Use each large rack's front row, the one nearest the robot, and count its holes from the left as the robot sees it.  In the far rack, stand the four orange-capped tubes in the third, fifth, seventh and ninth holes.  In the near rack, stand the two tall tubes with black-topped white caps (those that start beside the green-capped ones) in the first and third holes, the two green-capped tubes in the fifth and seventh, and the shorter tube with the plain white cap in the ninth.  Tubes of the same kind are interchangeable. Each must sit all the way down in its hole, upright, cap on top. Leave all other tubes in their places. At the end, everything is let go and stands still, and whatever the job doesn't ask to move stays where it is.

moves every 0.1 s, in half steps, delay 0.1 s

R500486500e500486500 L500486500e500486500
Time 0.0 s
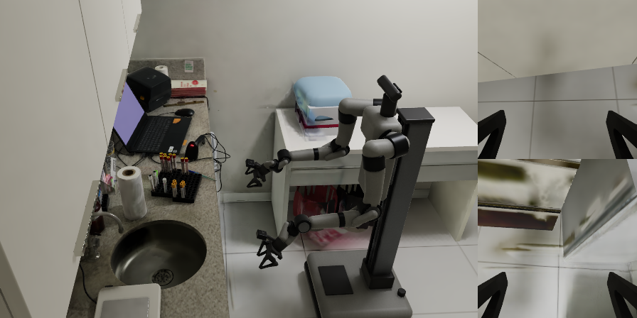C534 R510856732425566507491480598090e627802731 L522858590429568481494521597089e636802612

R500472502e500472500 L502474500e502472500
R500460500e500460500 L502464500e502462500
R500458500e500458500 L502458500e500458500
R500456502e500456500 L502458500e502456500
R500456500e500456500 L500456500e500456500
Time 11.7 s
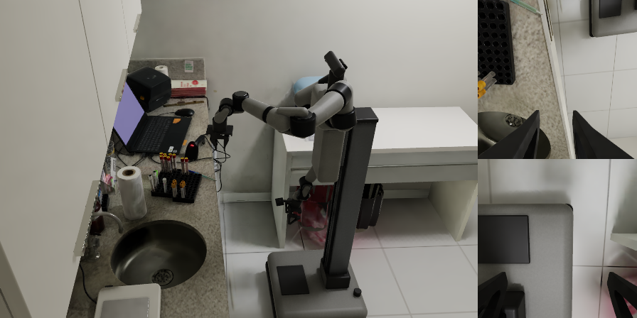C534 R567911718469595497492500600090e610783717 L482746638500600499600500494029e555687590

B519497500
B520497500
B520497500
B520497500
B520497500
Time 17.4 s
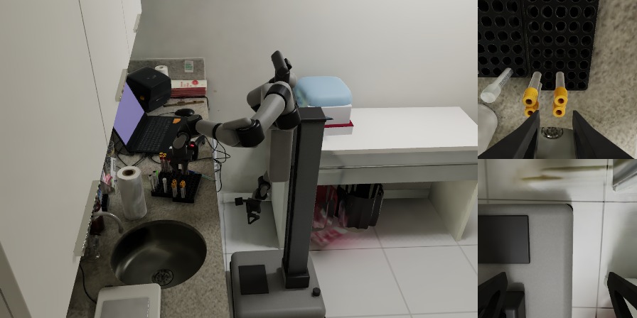C534 R513911718469595497492500600090e557783717 L442770630500600499599500487029e510692581

L504512498
L502508498
L502506498
L502506498
L502506498
L502506498
L502504498
hold
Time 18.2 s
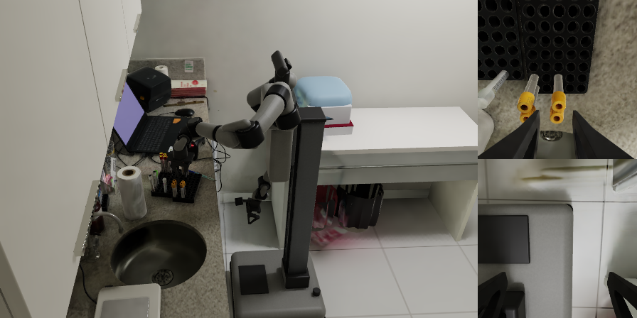C534 R513911718469595497492500600090e557783717 L442773629500600499599499487029e510693581

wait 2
L502512498
L504524498498500500500
L506530498
L504526502
L500518500
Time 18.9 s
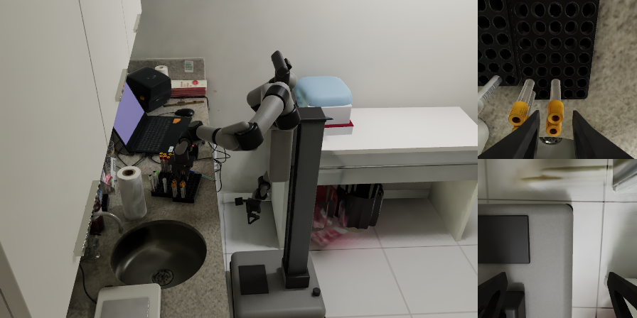C534 R513911718469595497492500600090e557783717 L443778629501600498599499486029e509695581

L500516500
L500510498
L500506498
L500502498500500500481
L500500498500500500481
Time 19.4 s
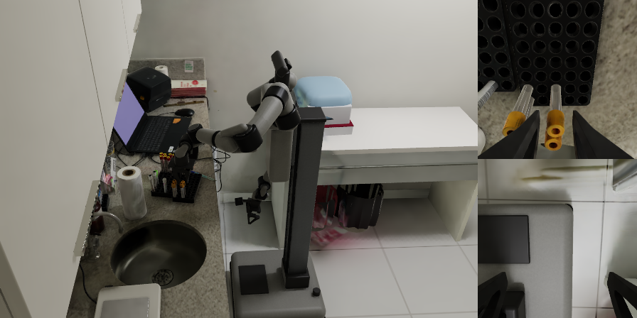C534 R513911718469595497492500600090e557783717 L443781629501600498599499486024e509697581

L500498500500500500492
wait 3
L500492500500500500505
L498484500
L498472500
L502462502
L500446502
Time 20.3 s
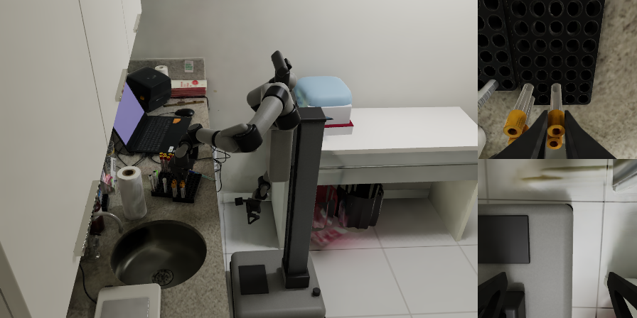C534 R513911718469595497492500600090e557783717 L443780629500600498599499486014e509696581

L500436502
L502428500
L504422500
L502398502
L500376502
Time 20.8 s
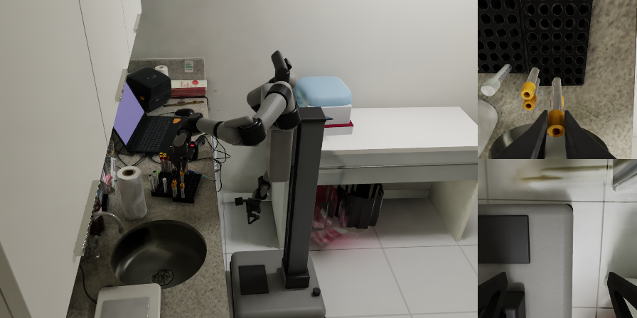C534 R513911718469595497492500600090e557783717 L443768629500600498599499487014e512690581

L470402528
L442442554
L441520566
L449568562
L473590538502502496500
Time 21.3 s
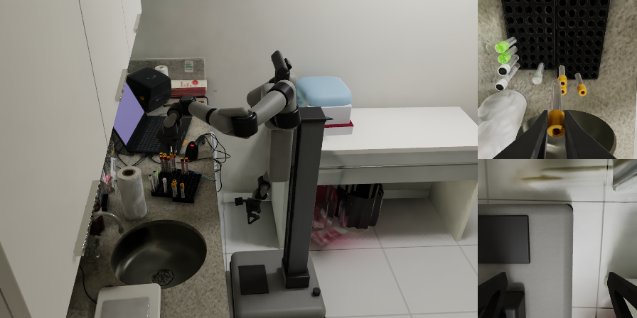C534 R513911718469595497492500600090e557783717 L431753638499600498599501486014e505687587

L492590519
L500566506
L498550500
L500530504
L500522502
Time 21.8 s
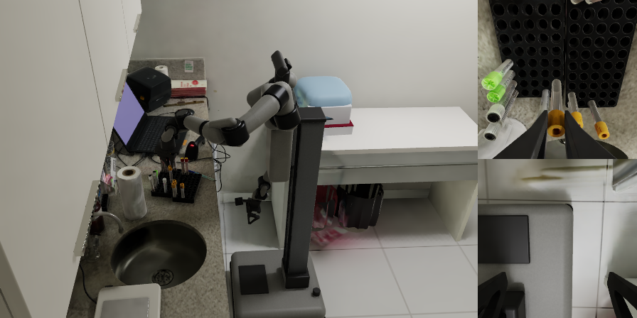C534 R513911718469595497493500600090e557783717 L429771641501600499599499485014e498697591

L498508500
hold
hold
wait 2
L500504502
L500510502
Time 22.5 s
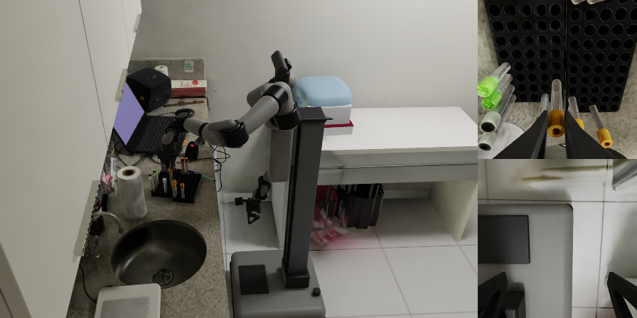C534 R513911718469595497493500600090e557783717 L429773641501600499599499485014e497699591

L500518502
L500524498
L502526498
L502526500
L502520500
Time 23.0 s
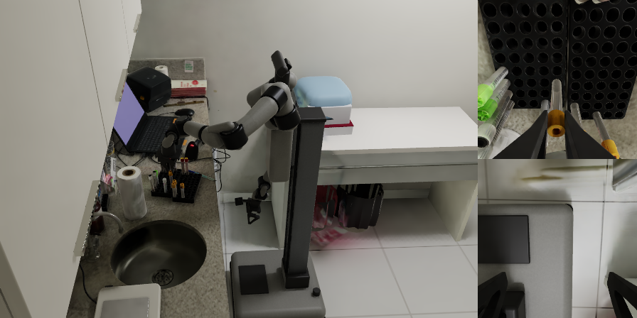C534 R513911718469595497493500600090e557783717 L429778642500600499599500485014e496701591

L500514500
L500506500500498500514
L500502500500500500512
L500490500500500500508
L500482498
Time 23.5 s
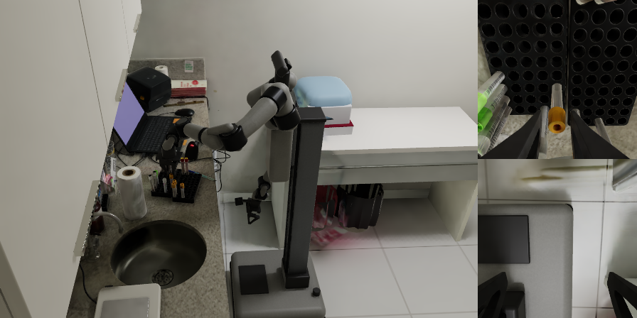C534 R513911718469595497493500600090e557783717 L429780642500600499599499485025e496702591

L504458496
L507438492
L529442458
L552460424
L559482410
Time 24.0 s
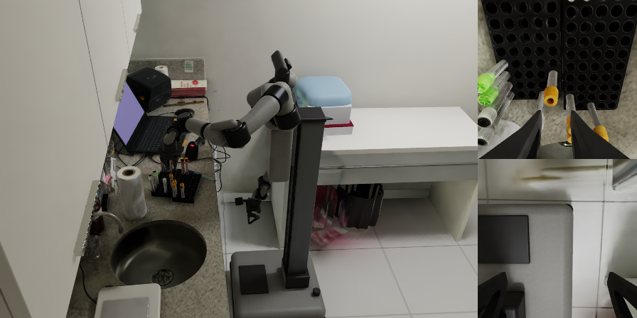C534 R513911718469595497493500600090e557783717 L432772638499600499599500484025e500697588

L552494418502496498500
L534502448
L527512466502496500500
L517516487
L512518501
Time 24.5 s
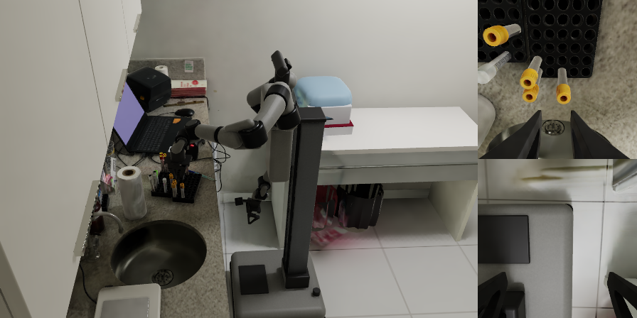C534 R513911718469595497492500600090e557783717 L441772623499600499599501487025e513692580

L506510502
L504502502
hold
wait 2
L504508500
L506518504
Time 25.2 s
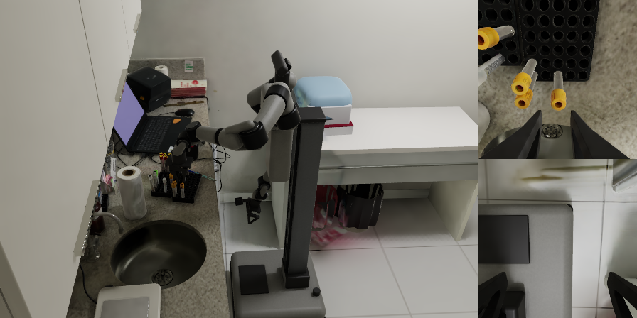C534 R513911718469595497492500600090e557783717 L442774623500600500599500487025e513693579

L506526502
L504526502
L500520502
L498518500
L498514498
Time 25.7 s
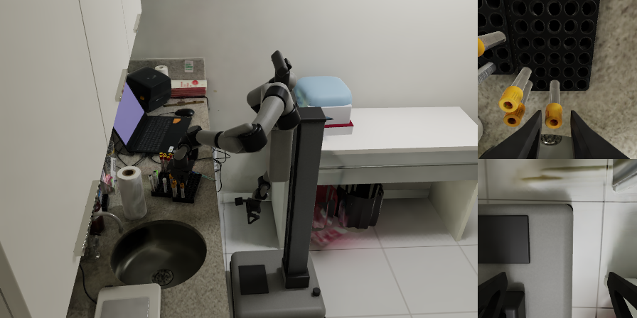C534 R513911718469595497492500600090e557783717 L443779624501600501599500487025e513695579

L498510498
L498504498500502500484
L498500500500502500484
L498500498500500500493
hold
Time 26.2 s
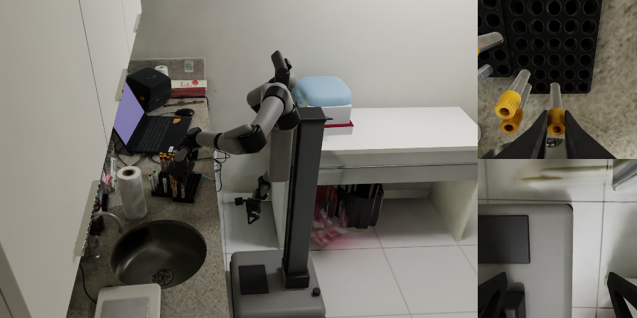C534 R513911718469595497492500600090e557783717 L443781624501600501599500487015e512696579

L498500498498500500495
L498500498498500500495
L500492498500500500505
L500486498
L500472500
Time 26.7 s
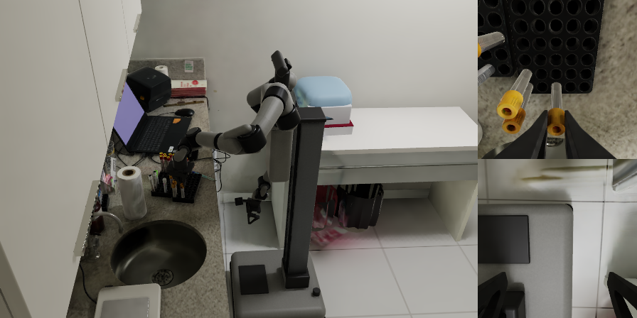C534 R513911718469595497492500600090e557783717 L442781624500600501599500486014e512696579

L500462500
L500446500
L498436502
L500432502
L502432502
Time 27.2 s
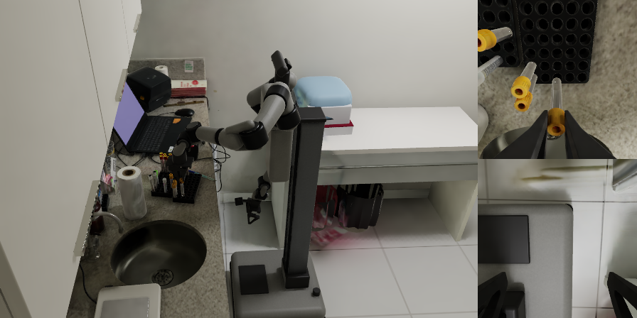C534 R513911718469595497492500600090e557783717 L442773623501600501599499487014e514692579

L497416514
L492402525498502500500
L476416554496502500500
L468444582
L462478597498502498500
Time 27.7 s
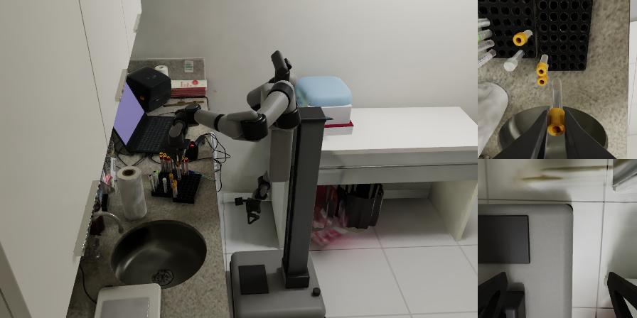C534 R513911718469595497492500600090e557783717 L439755629501600499599499487014e512686583

L462496597
L465526586496504500500
L474552572
L489568543496502498500
L498576520e474528524
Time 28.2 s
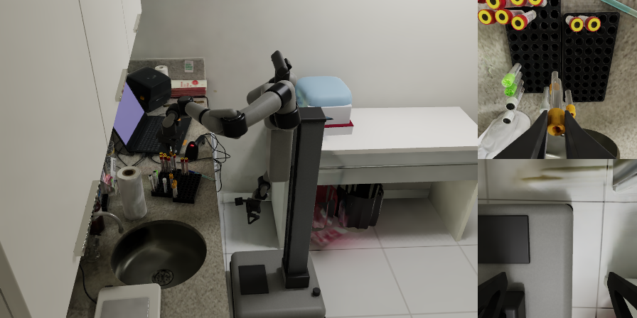C534 R513911718469595497492500600090e557783717 L430760649502600497599498485014e496691594

L500556506e487518513
L500538502
L500524504
L500516504
L500508502
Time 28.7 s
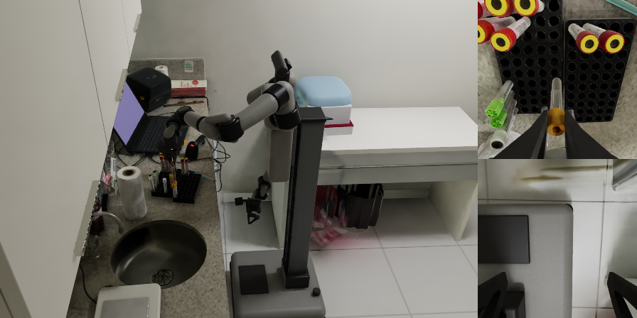C534 R513911718469595497492500600090e557783717 L430772650503600496599497486014e493696597

hold
hold
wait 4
L498504502
L496510504
L498520502
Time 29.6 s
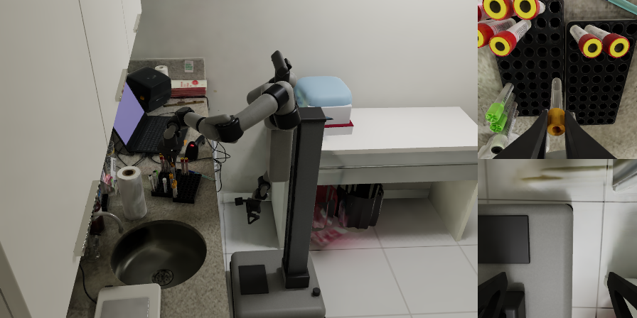C534 R513911718469595497492500600090e557783717 L430773650502600496599497486014e493697597

L500524500
L502526500
L502524500
L502520500
L502516498
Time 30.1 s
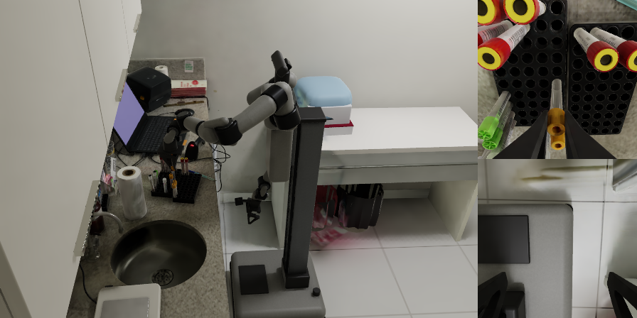C534 R513911718469595497492500600090e557783717 L430779650502600496599497486014e491700598

L500506500500500498514
L500500500500500498512
L500488502500500498508
L500478502
L502458498
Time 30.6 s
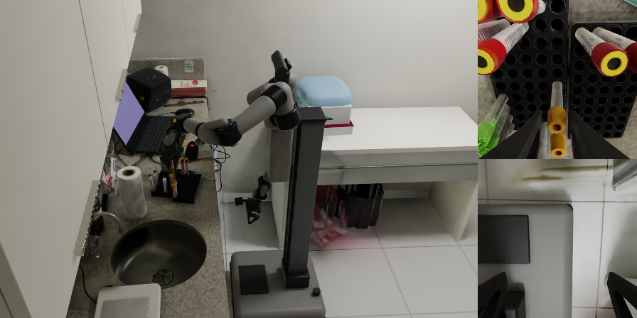C534 R513911718469595497492500600090e557783717 L430781650502600496599497486025e492701598

L502438494
L509442457
L520460415
L523482399502496500500
L521492407504494500500
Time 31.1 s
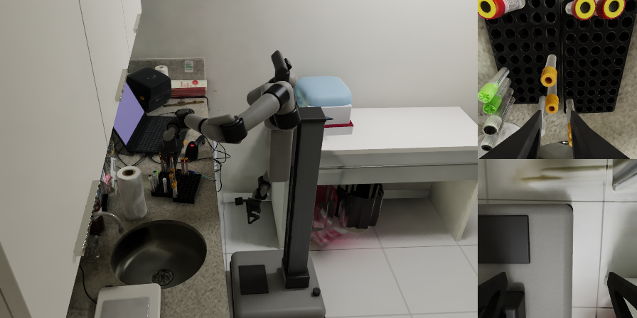C534 R513911718469595497493500600090e557783717 L430771644502600496599498484025e496695593

L516504441506496502500
L513514463506496502500
L511520487
L508516499
L504506504
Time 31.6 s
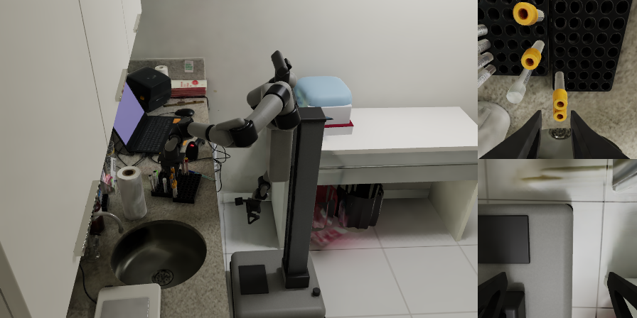C534 R513911718469595497493500600090e557783717 L433773629500600499599500489025e505694585

L504502502
L504500502
L504500502
L504500502
L504500500
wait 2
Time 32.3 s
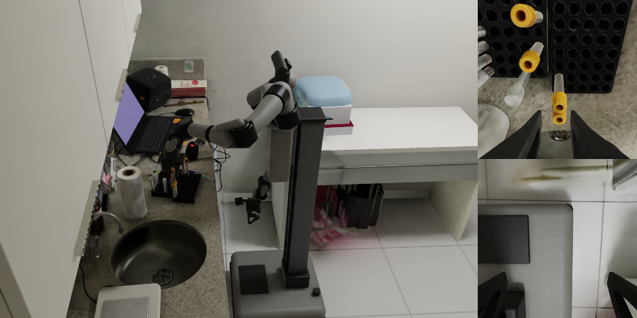C534 R513911718469595497493500600090e557783717 L434774629500600499599500488025e505694585

hold
L504508500
L508518501
L508526501
L502524498
L498518498
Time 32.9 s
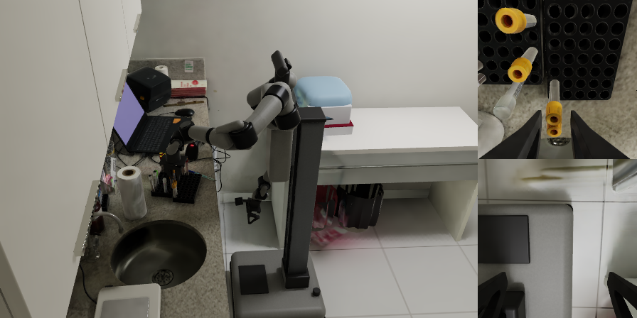C534 R513911718469595497493500600090e557783717 L435778630501600500599499488025e505696584

L496516496
L494512498
L496508498
L494502498500500502484
L494500498498500502484
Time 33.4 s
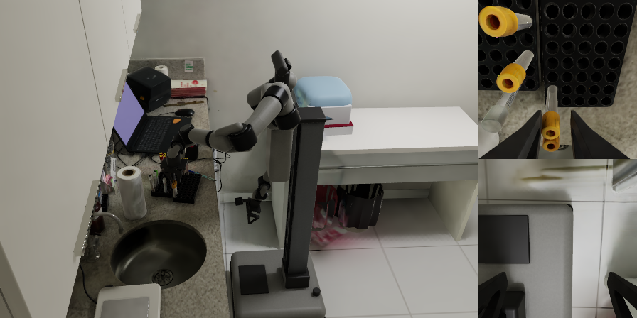C534 R513911718469595497493500600090e557783717 L436781630501600500599499488021e504698584

L494498496498500502492
L496498496498500500495
L496498496498500500495
L496498498500500500495
L496490500500500500505
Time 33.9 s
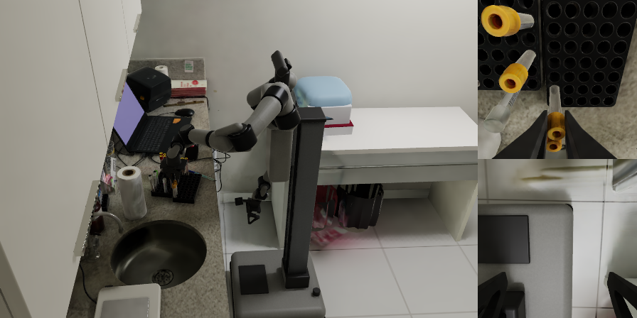C534 R513911718469595497493500600090e557783717 L435782630500600500599500488015e504698584

L496484500
L496472500
L498462500
L496444502
L498436502
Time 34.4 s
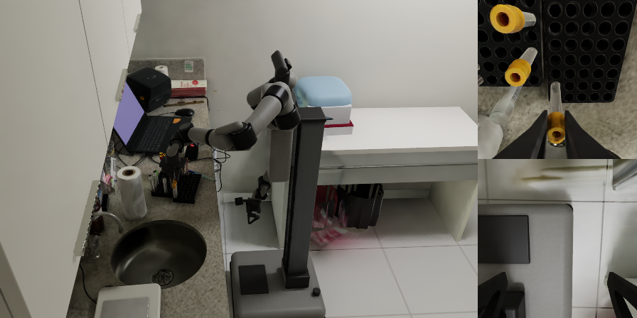C534 R513911718469595497493500600090e557783717 L435778629501600500599499488015e504696585

L500428502
L500424500
L500400500
L502378502
L497402546
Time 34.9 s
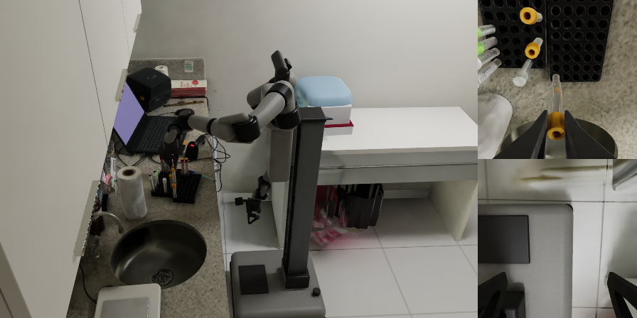C534 R513911718469595497493500600090e557783717 L434760629502600500599498488014e507689585

L493442588
L499482624500506498500
L498496632500506498500
L496530604
L498562582
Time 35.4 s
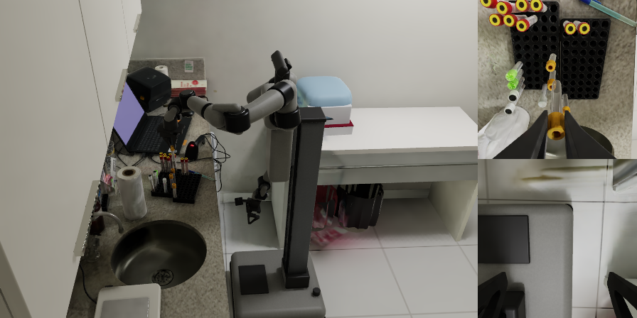C534 R513911718469595497492500600090e557783717 L432751651500600500599500487014e499686594

L499582542
L503588514
L502568500
L498552498
L498530504
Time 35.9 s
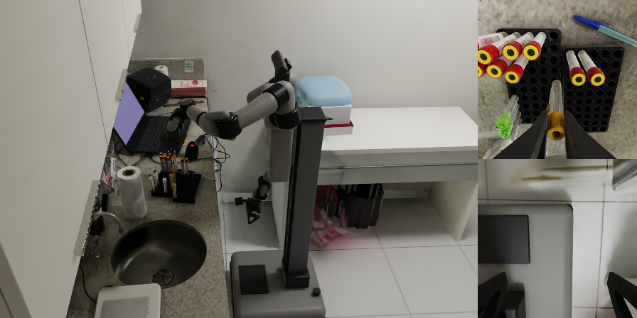C534 R513911718469595497493500600090e557783717 L432768659500600499599499486014e491695600

L498520502
L498508500
hold
hold
hold
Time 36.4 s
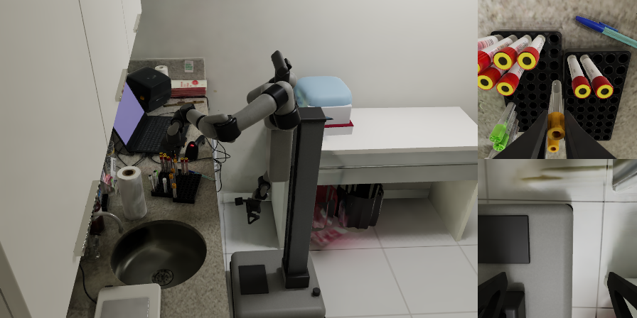C534 R513911718469595497493500600090e557783717 L432773659501600499599499486014e491698600

L496504504
L495510508
L498518506
L500522502
L502526498
L502526500
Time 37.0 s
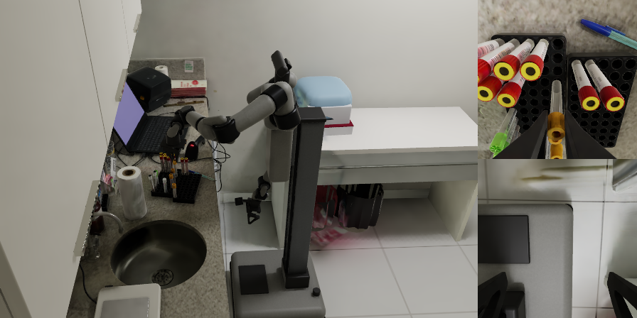C534 R513911718469595497493500600090e557783717 L431776660500600499599500487014e490700601

L502520502
L500514502
L500506502500502500514
L500502500500502500512
L502490500500502500508
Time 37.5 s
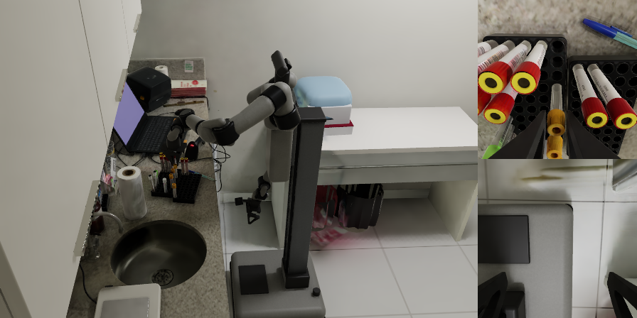C534 R513911718469595497493500600090e557783717 L431781660500600499599500487022e489703601

L502480502
L500458502
L502438502
L502414494
L503402484
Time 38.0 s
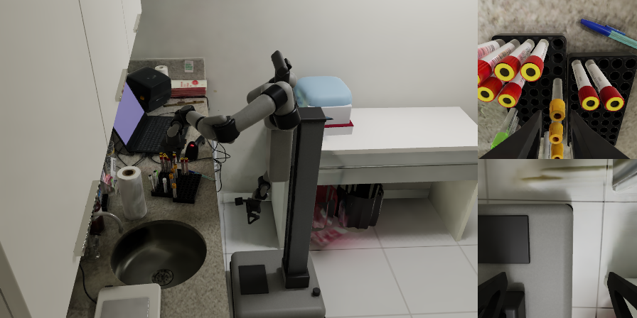C534 R513911718469595497493500600090e557783717 L431774660500600499599500486025e490699600

L504432446
L506470414
L512496391
L516500391498496496500
L518504397
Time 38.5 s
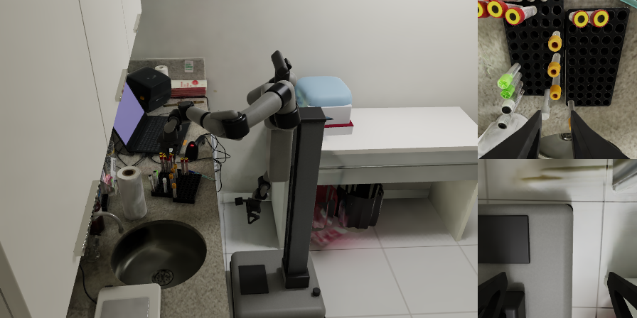C534 R513911718469595497493500600090e557783717 L431762643498600498599502486025e499691592

L517506399
L516526421500498496500
L512544445
L508552477
L505546488500498498500
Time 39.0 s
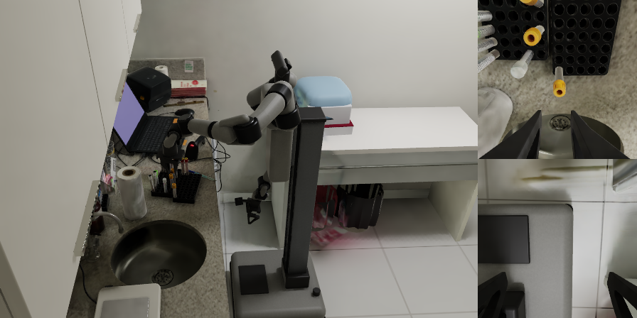C534 R513911718469595497492500600090e557783717 L433768625500600498599500488025e508690584

L500528494
L500516500
L500506502
hold
hold
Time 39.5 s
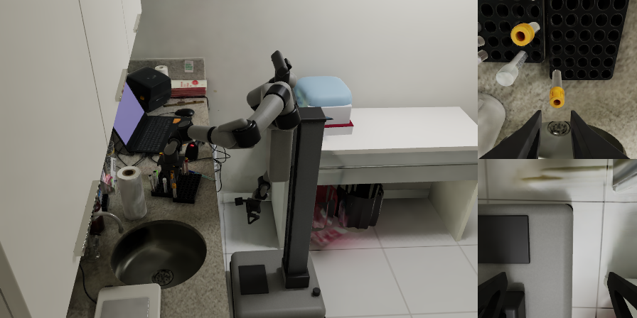C534 R513911718469595497492500600090e557783717 L434774623500600498599499488025e507693583

hold
L502512498
L502522498
L504528498
L502526500
L500520500
L500516500
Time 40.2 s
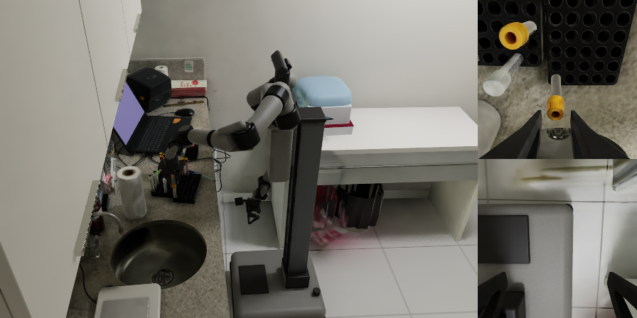C534 R513911718469595497492500600090e557783717 L434779623500600498599499489025e507696583

L500510502
L500506502
L500504502500500500484
L500502500500500500484
L500500500500500500492
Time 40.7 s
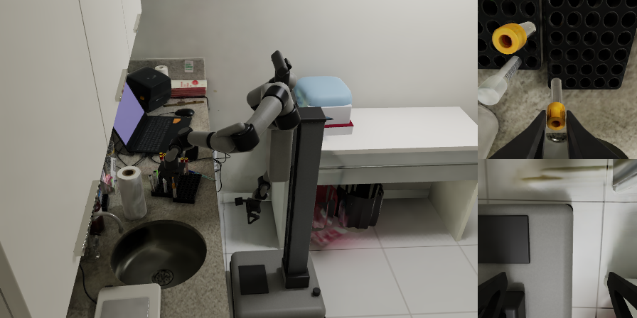C534 R513911718469595497492500600090e557783717 L434781623500600498599499489018e506697583

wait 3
L500492502500500500505
L498486504
L498472504
L500460504
L500446502
L500436504
L500428500
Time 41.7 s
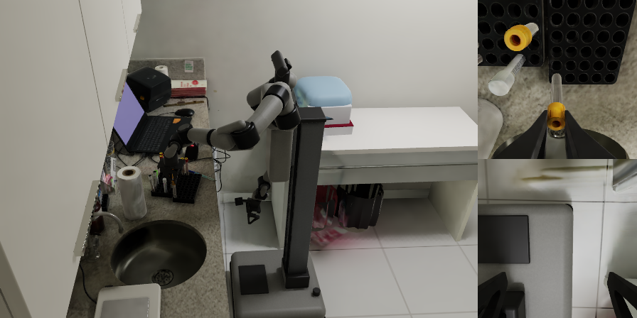C534 R513911718469595497492500600090e557783717 L434778623500600498599499488014e506695583

L502424500
L502404502
L502386502502502502500
L500374502502502506500
L502374502
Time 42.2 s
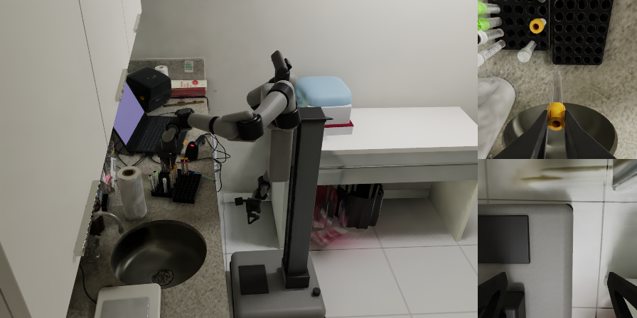C534 R513911718469595497492500600090e557783717 L433756623499600498599501489014e510686584

L506394531502502502500
L504408556502504504500
L509448591
L511476617502506502500
L512490627502506502500
